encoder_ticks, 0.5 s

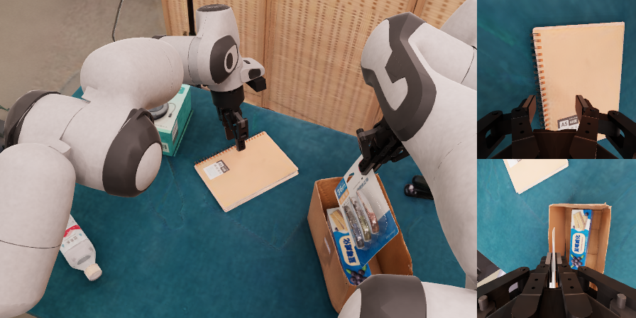R joints -2 13 10 -102 15 106 -76, 568 -109 291, -19 26 -95, 54 -78 -32, 4. L joints 0 54 1 -70 -15 112 2, 703 213 48, -20 -23 -95, -59 -75 31, 50. Camera -1 -119 1001, 55 25 -80, 42 -91 0
2029,2195,2165,885,2215,3252,1180,4,2053,2665,2060,1247,1874,3325,2068,50

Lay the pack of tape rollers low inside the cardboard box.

2030,2244,2168,823,2217,3359,1157,0,2055,2660,2057,1238,1874,3328,2071,50
